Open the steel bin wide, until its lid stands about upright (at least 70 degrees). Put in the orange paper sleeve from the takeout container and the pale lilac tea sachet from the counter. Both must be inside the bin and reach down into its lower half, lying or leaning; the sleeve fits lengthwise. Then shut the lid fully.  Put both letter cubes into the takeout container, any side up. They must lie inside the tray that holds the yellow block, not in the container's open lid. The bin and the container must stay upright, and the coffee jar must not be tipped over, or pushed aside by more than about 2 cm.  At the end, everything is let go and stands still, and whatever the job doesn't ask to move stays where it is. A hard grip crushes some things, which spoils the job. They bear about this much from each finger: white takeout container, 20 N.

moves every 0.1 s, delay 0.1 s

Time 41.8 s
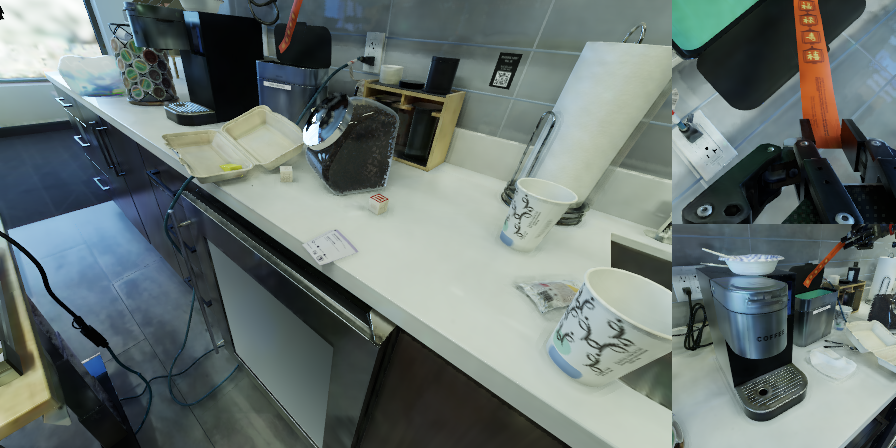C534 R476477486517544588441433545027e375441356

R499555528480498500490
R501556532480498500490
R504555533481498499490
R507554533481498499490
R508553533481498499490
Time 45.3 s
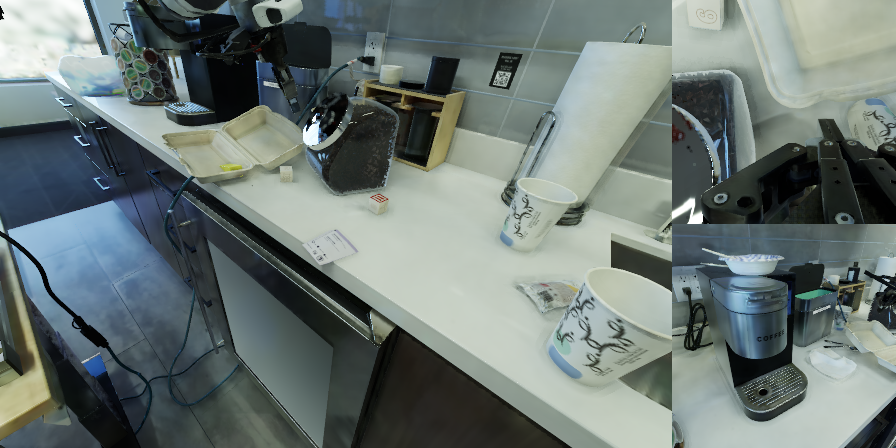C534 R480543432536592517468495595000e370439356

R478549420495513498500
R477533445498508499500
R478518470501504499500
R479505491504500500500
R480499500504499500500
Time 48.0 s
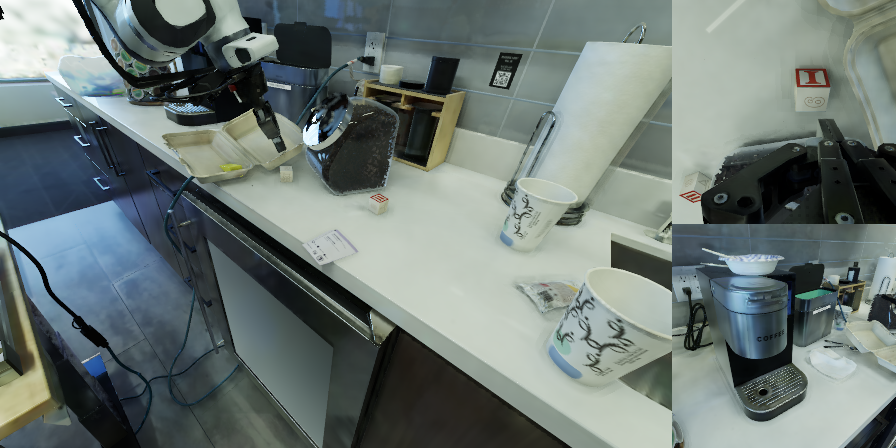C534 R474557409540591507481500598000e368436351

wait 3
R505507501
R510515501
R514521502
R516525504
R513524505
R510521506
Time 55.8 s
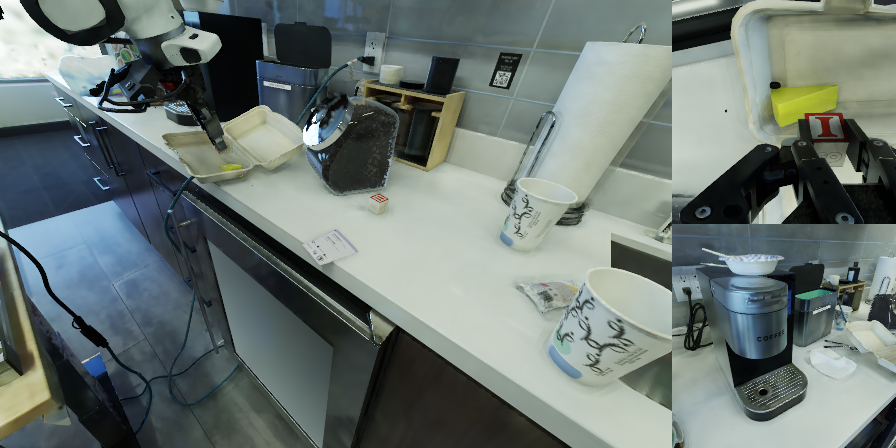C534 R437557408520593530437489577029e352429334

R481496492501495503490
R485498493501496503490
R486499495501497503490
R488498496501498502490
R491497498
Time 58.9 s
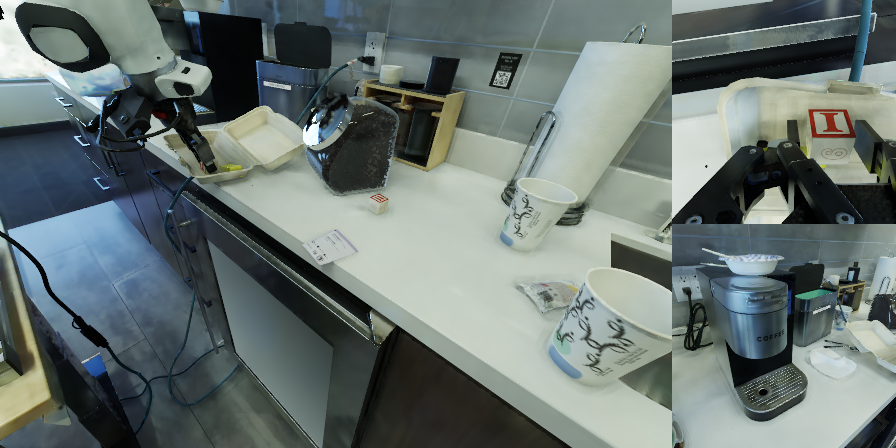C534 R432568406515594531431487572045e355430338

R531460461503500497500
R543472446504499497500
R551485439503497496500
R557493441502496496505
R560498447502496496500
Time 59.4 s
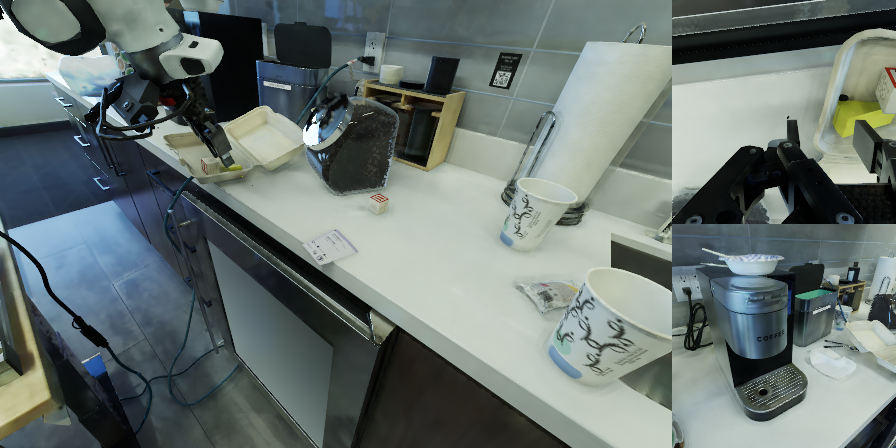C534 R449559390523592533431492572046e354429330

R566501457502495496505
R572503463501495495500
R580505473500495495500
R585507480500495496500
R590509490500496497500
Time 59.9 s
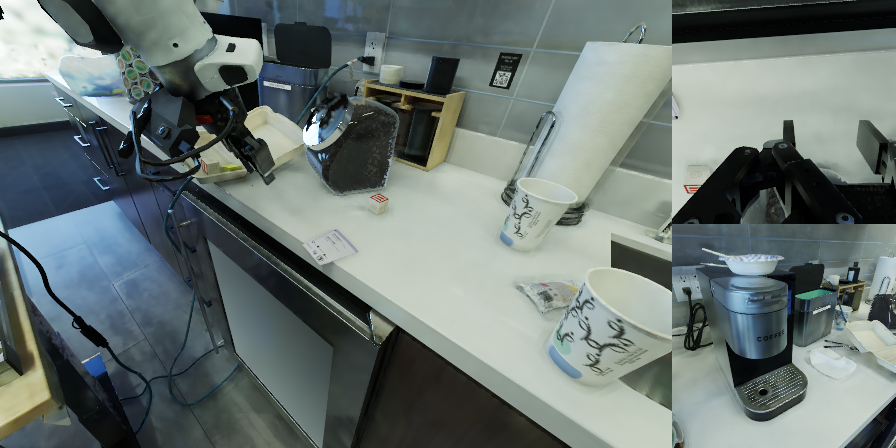C534 R473557372530588537428495569051e363432337

R593511497500496497500
R595512506500497498500
R595513514500497498500
R595513518500497499500
R595513519501497499500
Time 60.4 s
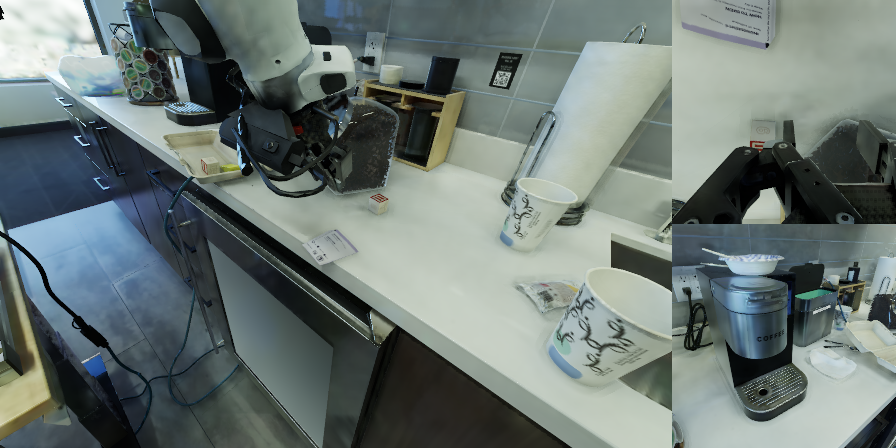C534 R506557371534586537425501567051e382444354

R569512514
R544510509
R521507505503501502500
R509501505504502502500
R503497504505502503500
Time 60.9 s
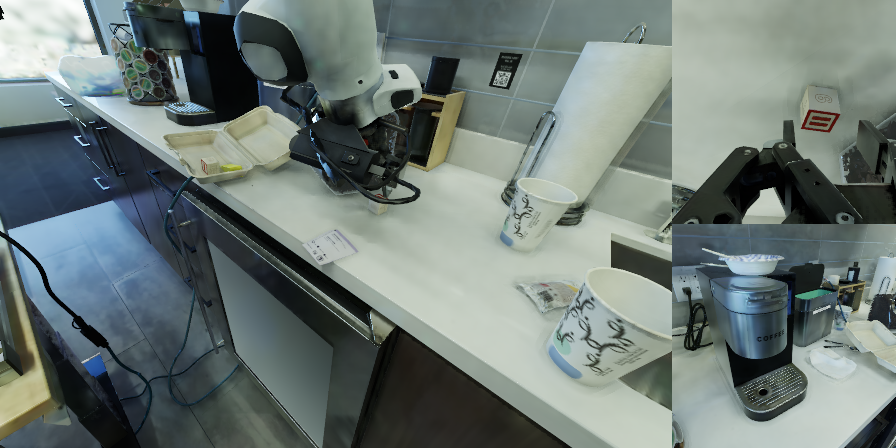C534 R526561374535586536423504564051e395458360

R501496503505502503500
R500497501504501503500
hold
R498500501
R498500502
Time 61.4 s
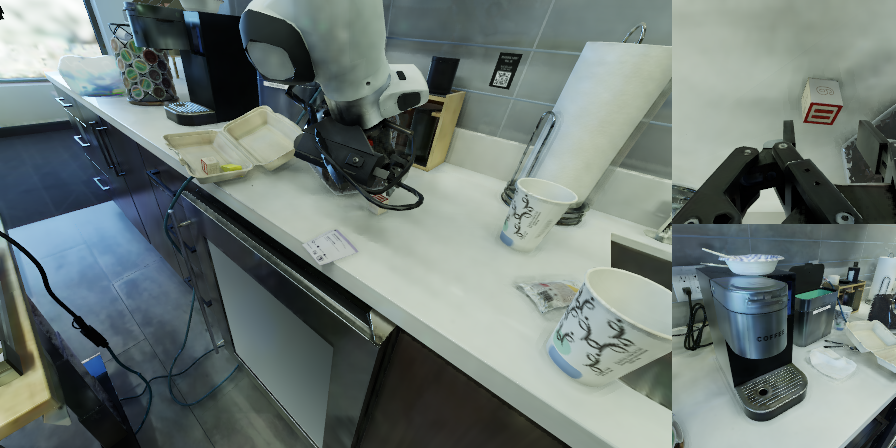C534 R527560375534586539424500565051e397459359

R497500502
R498500501
R498499499
R498499499
R498499499
R498499499
R501509503499501500500
R504519507
R507528511
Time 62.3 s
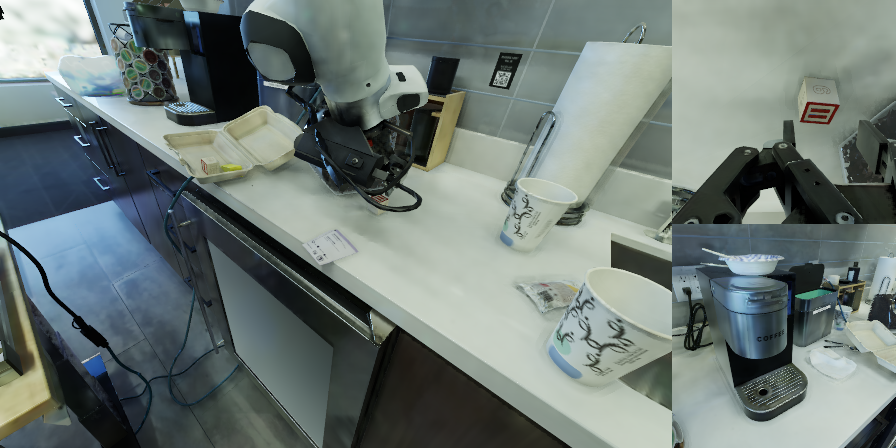C534 R526561376533586540424499565051e397459359

R511536511
R516536509498502498500
R520533507499503497500
R519524505499503497460
R517516502500503497460
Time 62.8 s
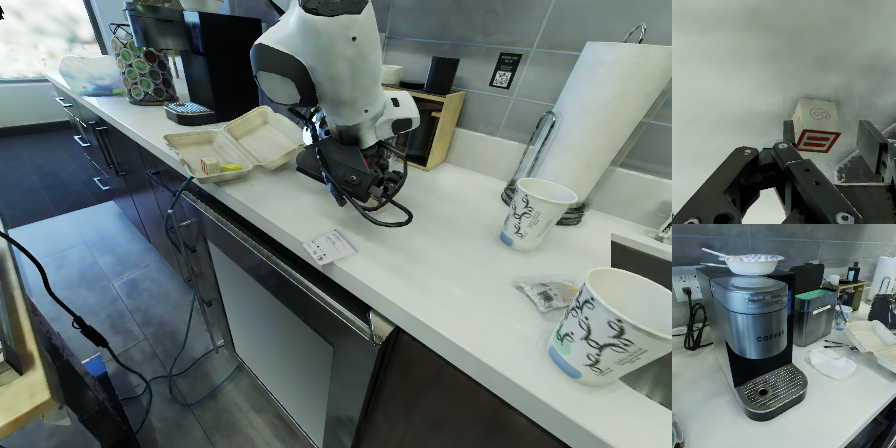C534 R526570380531587539423498564049e400464361

R515509500500503497460
R514505499500503497462
R512504499500503497470
R510506499500503497471
R511488496500502497471
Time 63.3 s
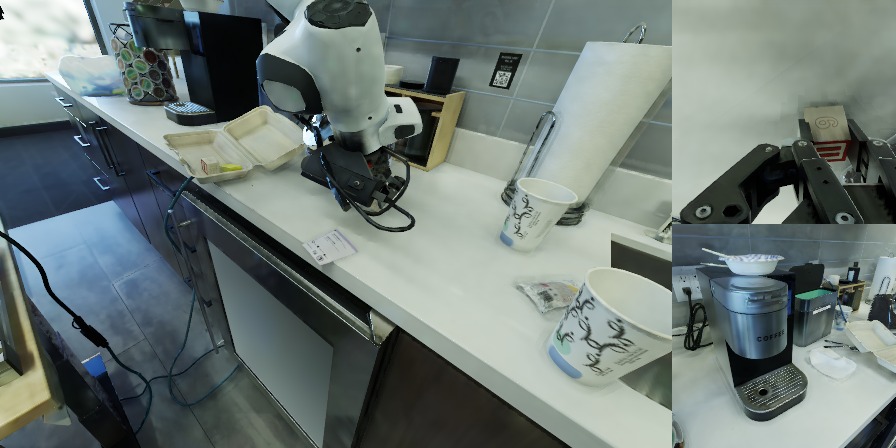C534 R528572381532586539424498565029e401466361

R510468493
R489456490499496500490
R465451488498491502490
R432461489497484504490
R404473490496480506490
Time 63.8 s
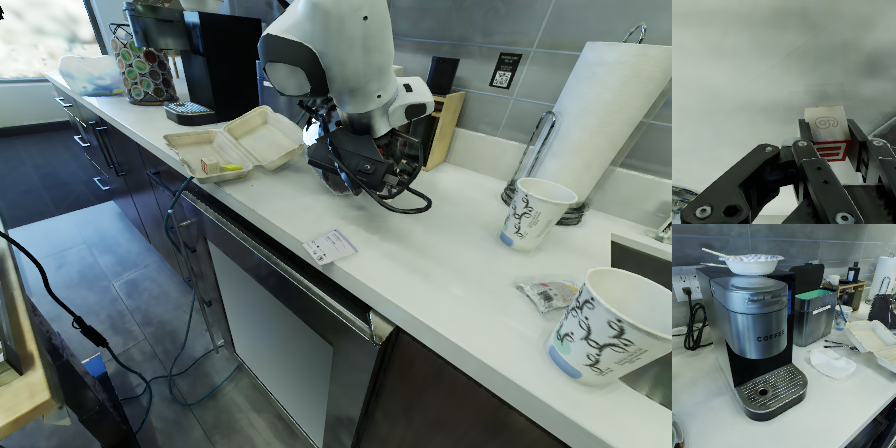C534 R531563379535586538423503564029e399463359

R385485493496476507490
R375491496497474508490
R372492504498470508490
R372491510500468507490
R375490520502465507490
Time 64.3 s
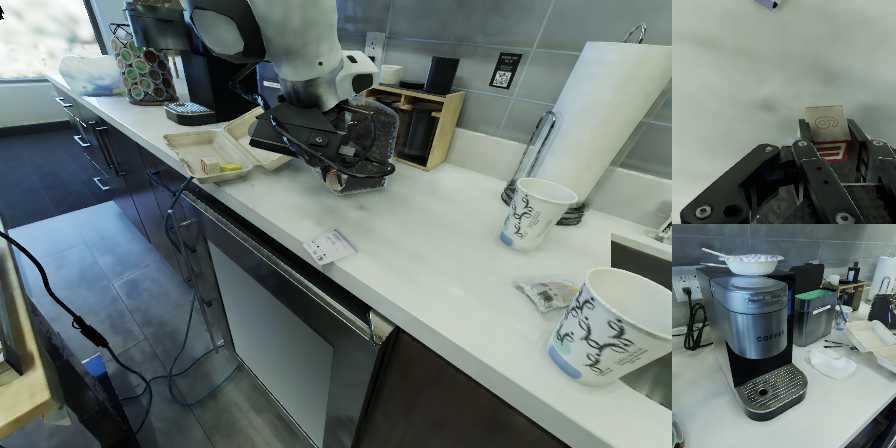C534 R501559377520590539409502542029e384446353

R378490528504463506490
R383489537506461506490
R388490542507459506490
R394490547508458506490
R399491549508457506490
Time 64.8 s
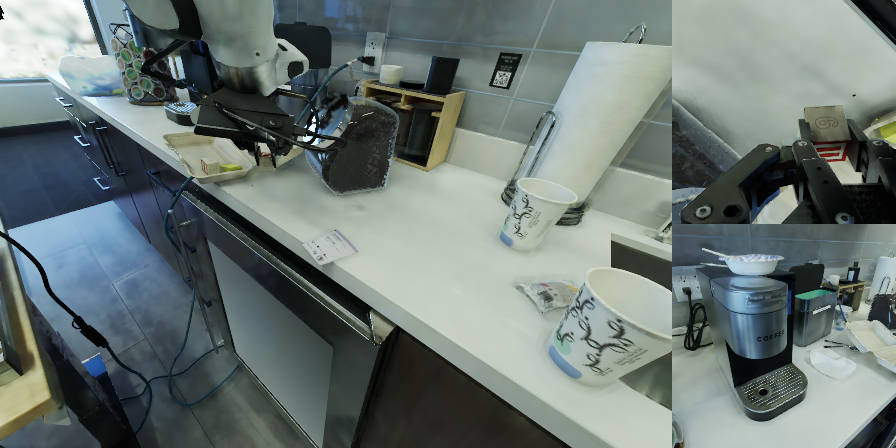C534 R466557391496589546400496500029e370435345

R403492550508457506490
R406492550508457505490
R408493549508457505490
R410493547507457505490
R434493528505469504490
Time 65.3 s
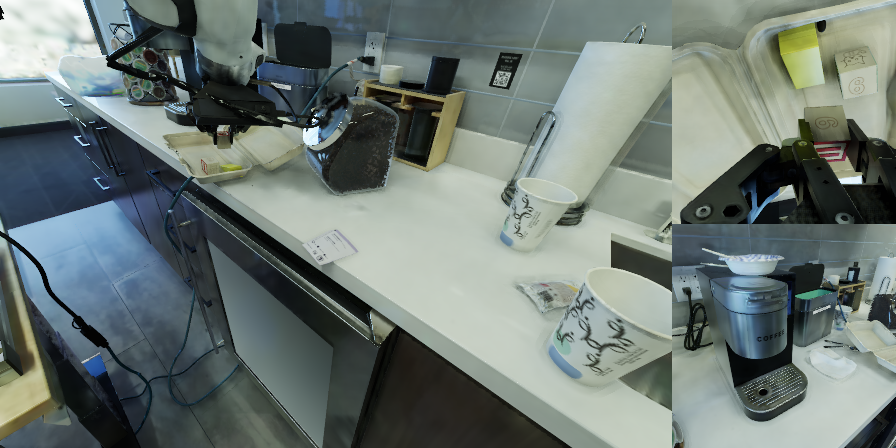C534 R436555414468583545413493451029e366434345

R459494510503481503490
R480495495501489502490
R488496488500493502490
R490496487500495503490
R489496488500495503490
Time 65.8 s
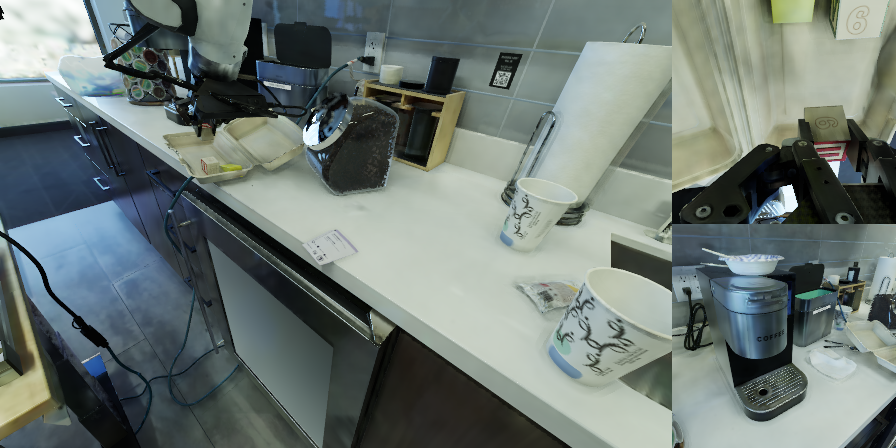C534 R425554421459581541424494435029e364434347

R491496490500496502490
R494496494
R496496497
R497497499
R497498500
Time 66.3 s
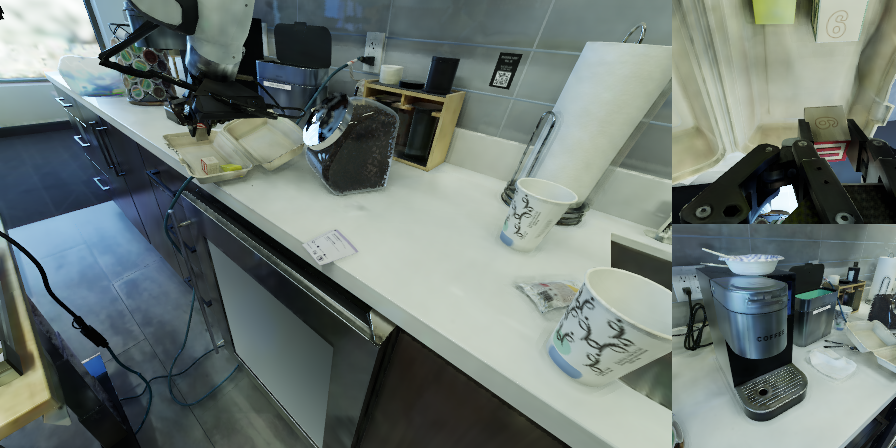C534 R423553418455580539427492432029e364434346

R498500500
R498501500
R498502499
R498502500
R498501500
hold
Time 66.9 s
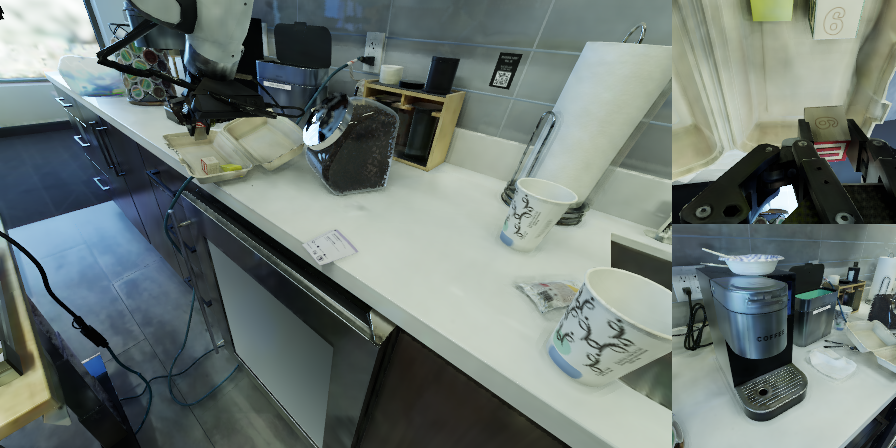C534 R422553418455580539427492432029e364433346

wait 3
R502501500
R502501500
R502501500
R502501501
R501501501
R501501501
R500513500
R499524498
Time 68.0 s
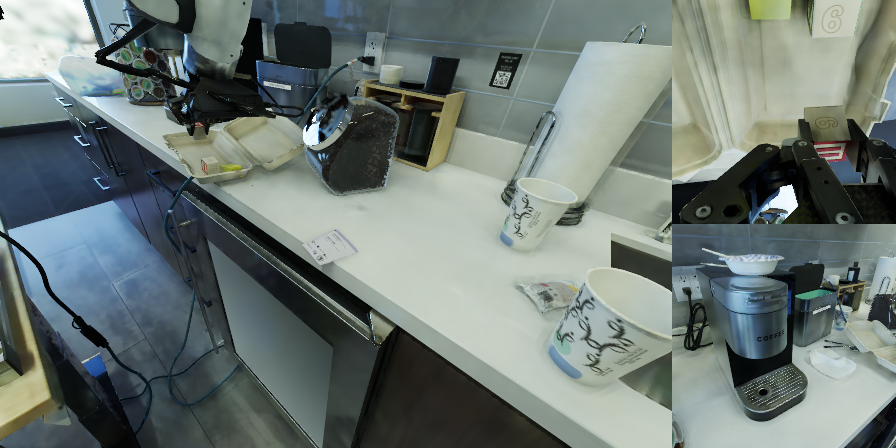C534 R422553418455580539427493432029e364433346

R498532498
R498538499
R500536503
R502532505
R503522507
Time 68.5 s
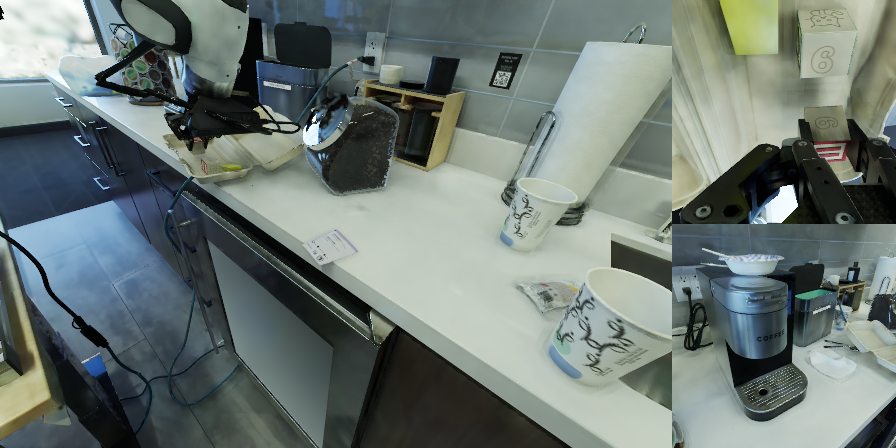C534 R420562415456581538427492433029e365434348

R503514508
R504508508502500500516
R504505508503500500516
R504504507502500500516
R504504504501500500509
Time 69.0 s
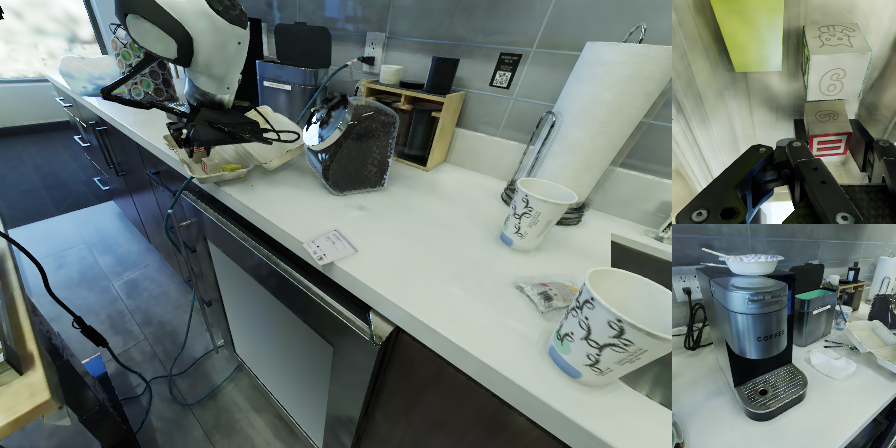C534 R420566416456581539427492433040e367436350

R510485497
R514465491499501501500
R526458472492507503512
R534456453485513506512
R542464436478519508522
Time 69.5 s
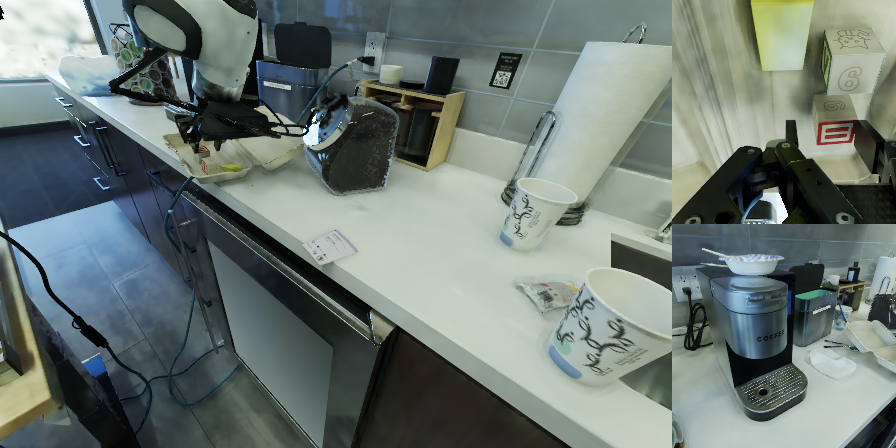C534 R427561415458582539424492435052e368436350

R546473427473524509513
R550484427470527509519
R554492430468530508511
R559501435466532506511
R564507437464533505505
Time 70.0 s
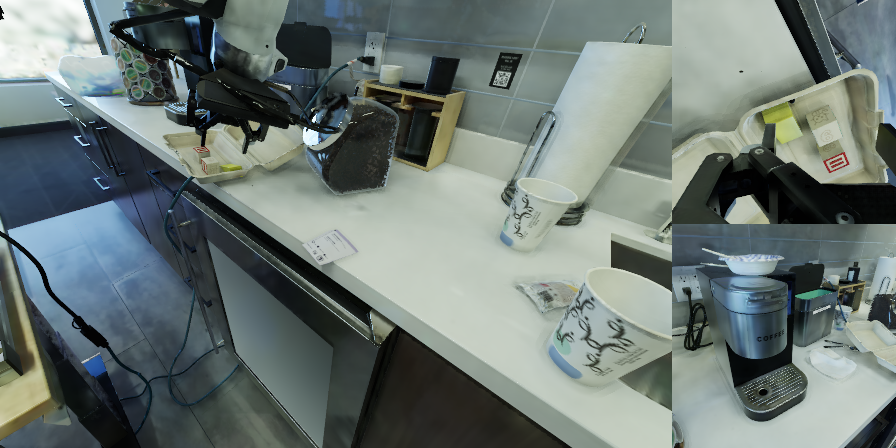C534 R448554392463589527409472468076e371436346

R567511440463534504506
R570513442463535503500
R573514443462536502500
R575514443462537501500
R576514443461538500500
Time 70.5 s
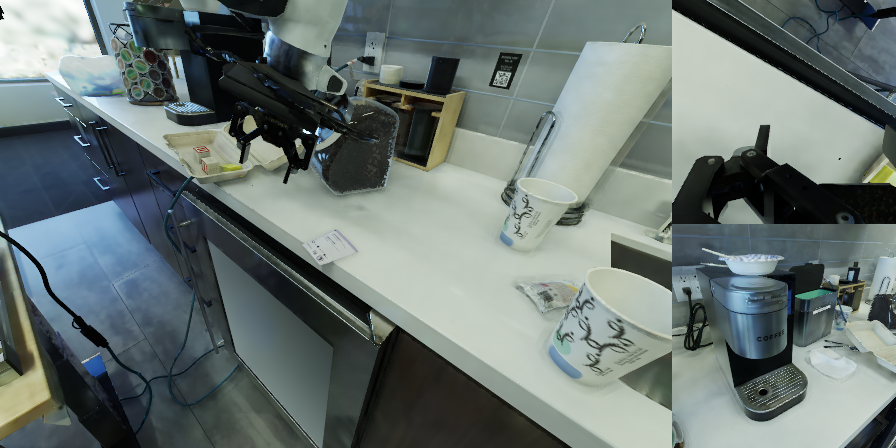C534 R473558372470595506407469522082e385447354

R577513443461538500500
R577512443461537500500
R557507457469527500500
R553504462472523500500
R542499471476518500500
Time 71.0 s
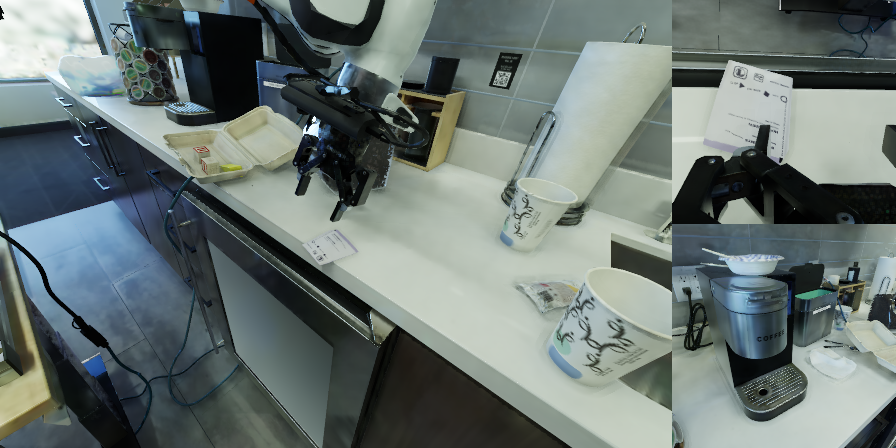C534 R498566355468594485427486567082e404469359

R529493479481513500500
R518492484485508500500
R508490489489505500500
R503487492491503500500
R501485493492503500500
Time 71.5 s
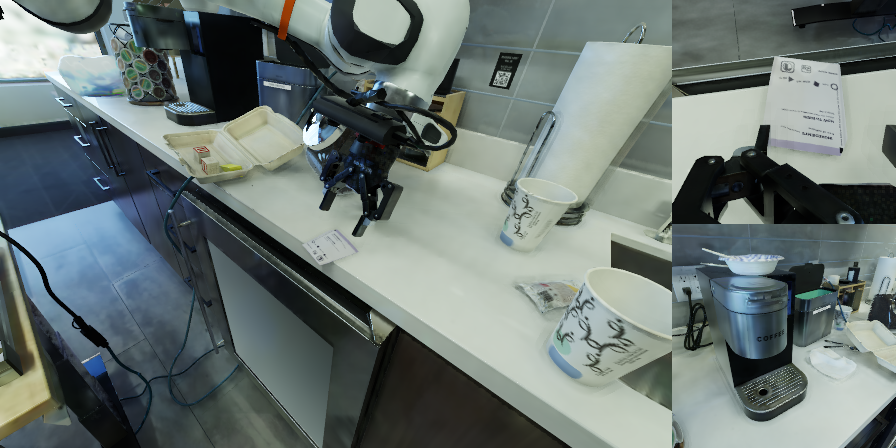C534 R507569351466591478435494576082e413485356

R499485492492503500500
R499488492494502500500
R499493494496501500500
R499498496
R499501498
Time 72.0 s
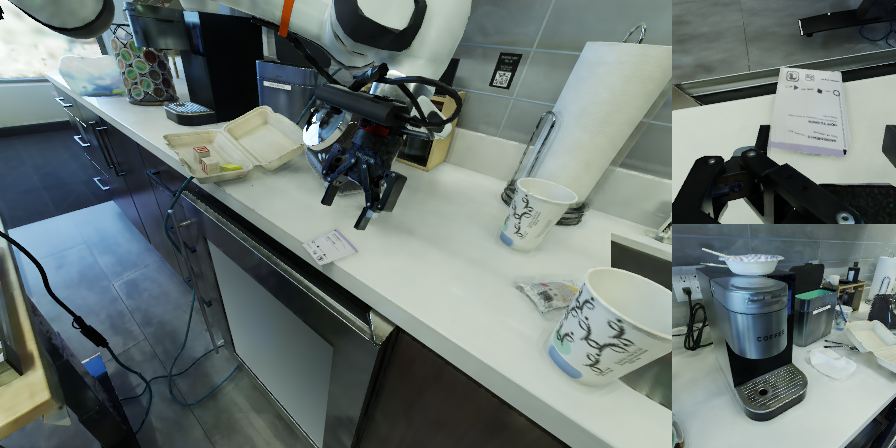C534 R507565349466590473437499577082e413486356

R499502500
hold
hold
hold
hold
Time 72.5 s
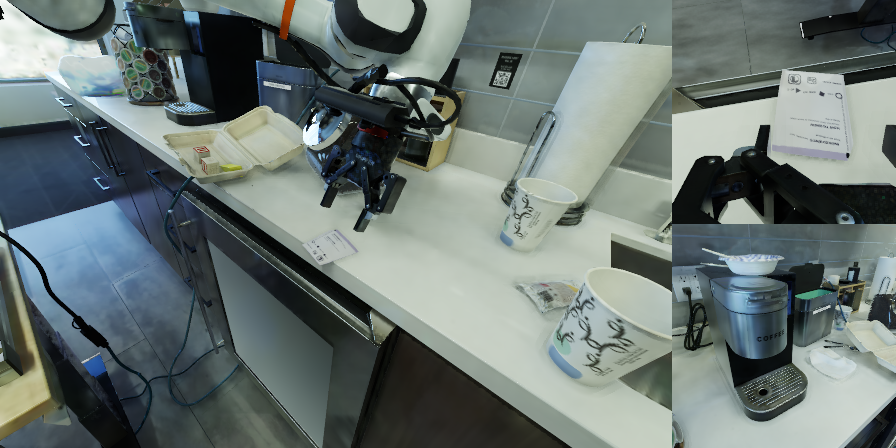C534 R507565349466590472437500577082e414487356

hold
R497509496
R494518491
R492525489
R491529488
R492525492
R493520495
R495514498
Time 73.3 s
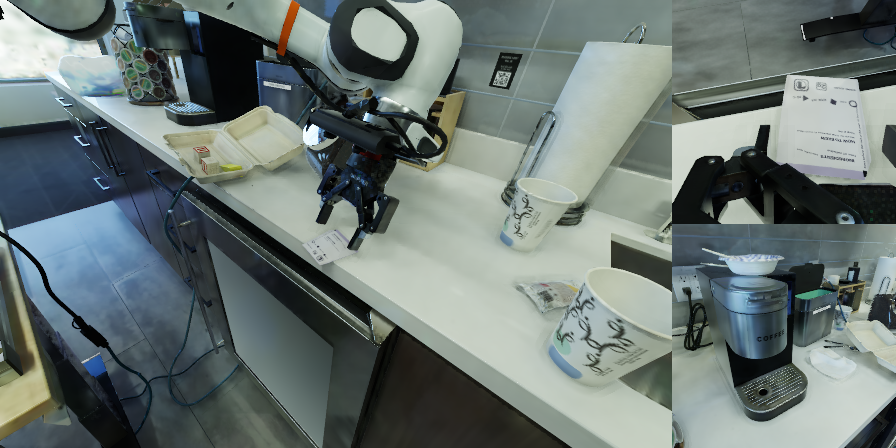C534 R505573346465589471438500578082e413487357

R497510499
R498508499
R499507499
R499506499502498499488
R499505499502498499488
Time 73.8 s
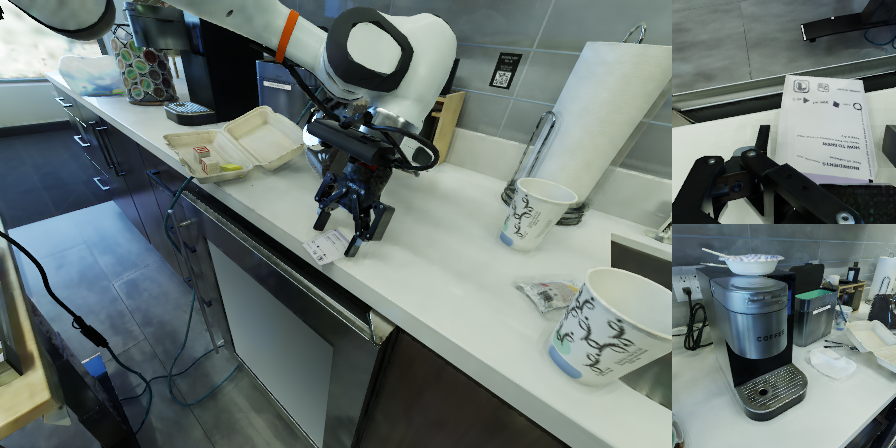C534 R504576346464589471438501578081e413487358

R500505500502498499491
R500504500502498499500
R500504500502498498500
R499504500
R499504500502500499460
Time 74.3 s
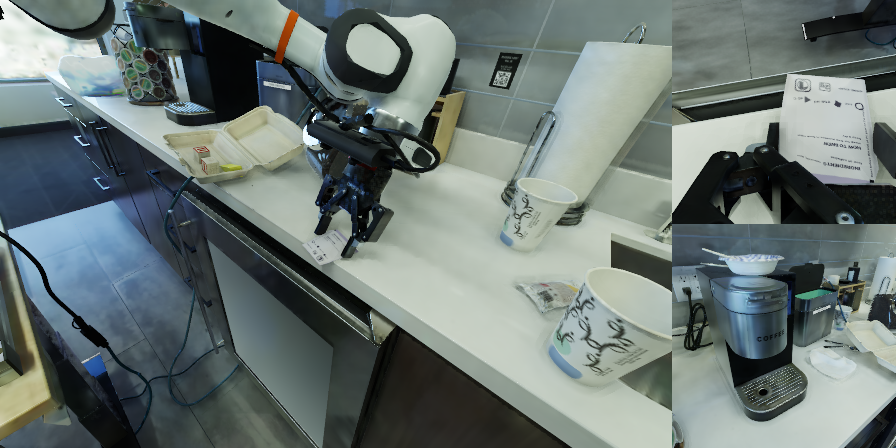C534 R504576346465589471437500577070e413486358

R499505500501500499460
R499505499501500500460
R498506499501500500460
R498506499500500500460
R498506499500501500460
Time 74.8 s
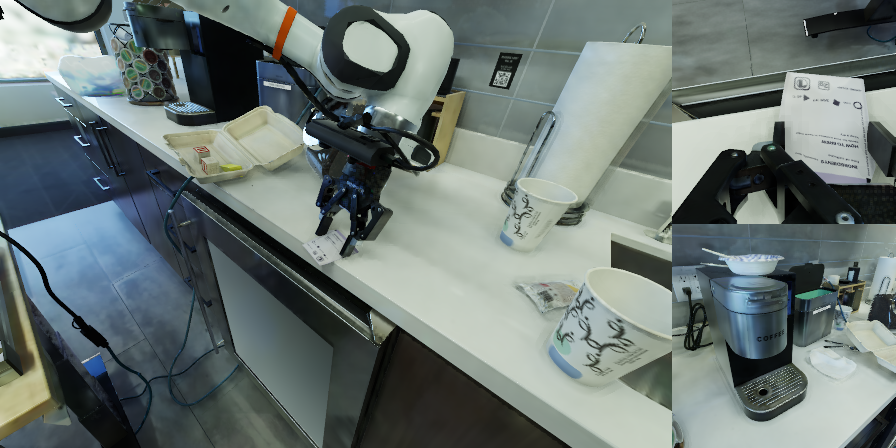C534 R504576346467590472436501577063e412485359

R498506499
R498506499
R498506499
R498506499
R498506499
R498506499
R498506499
R498506499
R498506499
R498500499
R498494499
R500483501
R502471503
R504459507
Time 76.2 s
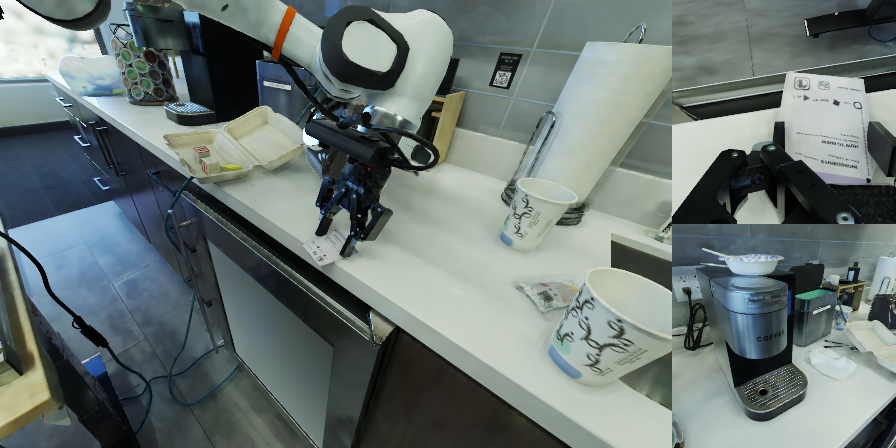C534 R504576345467590471436501577063e412484359

R505449510
R503457508
R501469505
R499482502500502502490
R498489502500502503490
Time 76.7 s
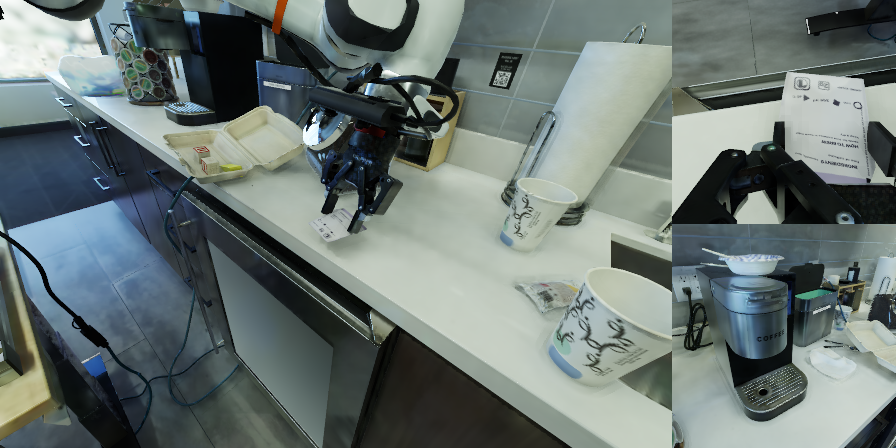C534 R507565347469591472435501576063e411482358

R497491502500502503490
R498491502500501503490
R500492502
R502494503
R504497503
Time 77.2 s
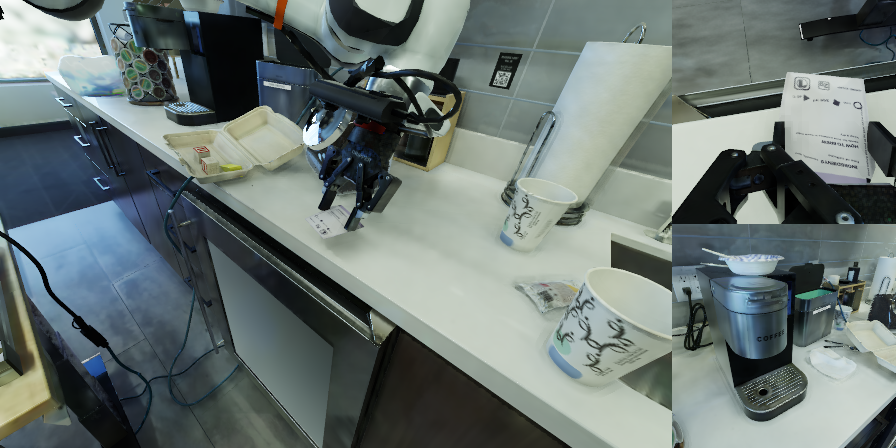C534 R505563347466590473436499577063e412482356

R503499503
R503501502
hold
hold
hold
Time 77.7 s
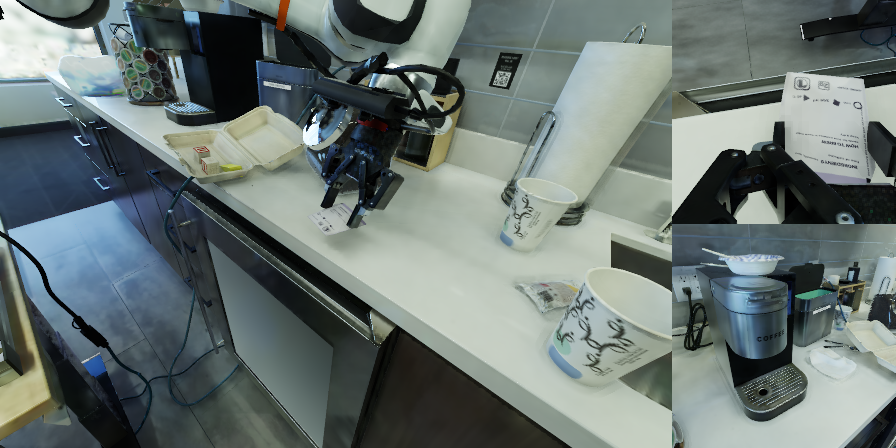C534 R506563348466590472436500577063e413484356

R499498499
R499498500
R499498500
R499498500
R498499500
R498499500
R498499500
R497476502
R495453503
R487438518504499497490
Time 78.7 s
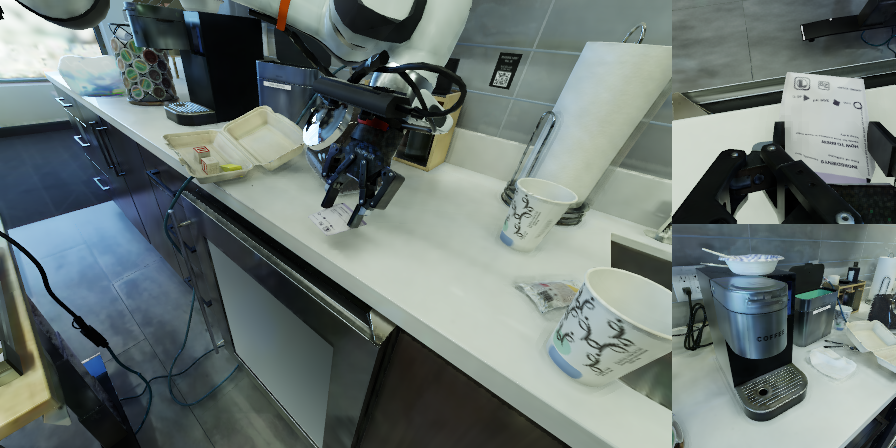C534 R506561348466589472436500577063e412482356

R480432532507499495490
R467441549512498493490
R455453561515497492490
R448465568517496491490
R443474570518496490490
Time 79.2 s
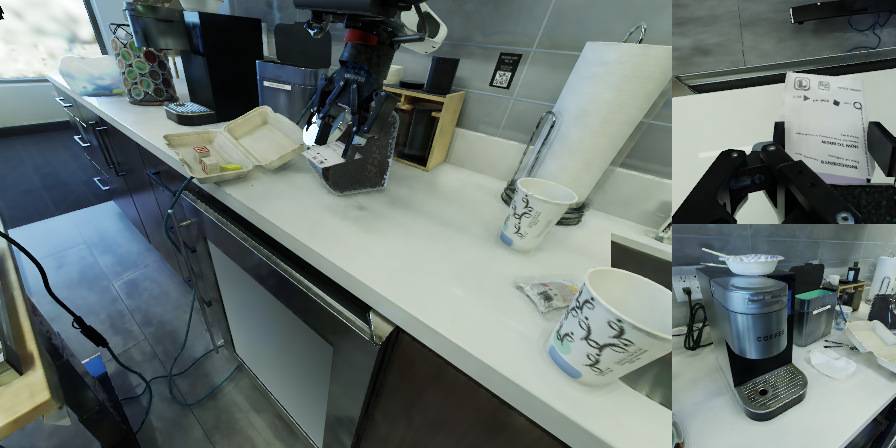C534 R501538362474594479433498575063e402466358

R441478570519496490490
R442480569520496489490
R445480571520496489490
R449480573520496489490
R454481575520496489490
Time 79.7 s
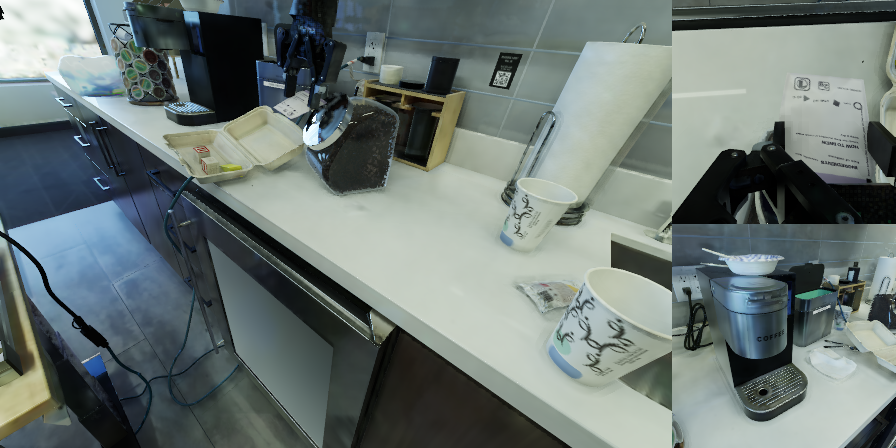C534 R485526390487599498428492569063e381445357

R460482577519497488490
R466484578519497488490
R471486580518498489490
R476487582518498490490
R481488582518498490490
